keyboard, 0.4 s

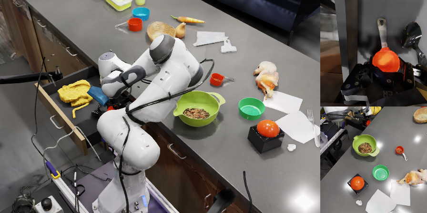R -233 1240 1303, 0 100 -1, -68 1 73, 71. Camera 1138, 0 68 74, 100 0 0

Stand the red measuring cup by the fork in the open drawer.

> a1 f1 w1 z17
